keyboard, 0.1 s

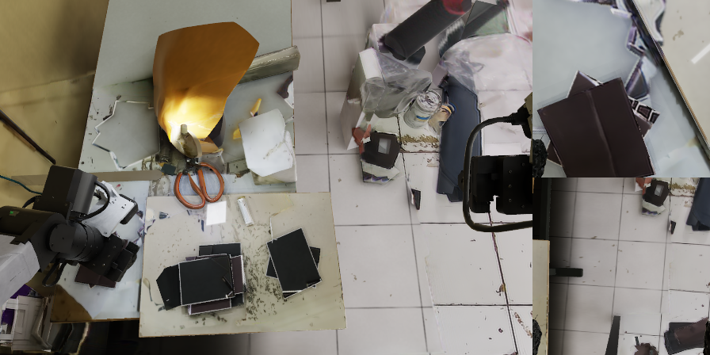R 309 494 211, -5 89 45, 100 2 5, 94. L -288 735 176, 6 99 15, 88 2 -47, 94. Camera 799, 0 92 40, 100 0 0

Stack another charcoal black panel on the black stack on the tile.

L> d9 r4 s2 e4
